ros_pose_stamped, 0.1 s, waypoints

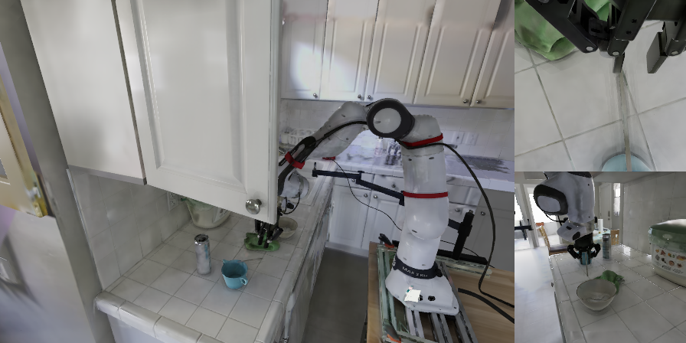R 545 22 277, 14 40 -91, -93 37 2, 30. Camera 258 868 956, 32 -87 -37, -94 -35 0
pose: {position: {x: 0.5448, y: 0.0222, z: 0.2773}, orientation: {x: -0.546, y: 0.809, z: 0.129, w: 0.175}}
gripper: {position: 0.0299}

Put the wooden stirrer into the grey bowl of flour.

pose: {position: {x: 0.5509, y: 0.0248, z: 0.2708}, orientation: {x: -0.552, y: 0.798, z: 0.140, w: 0.197}}
gripper: {position: 0.0298}
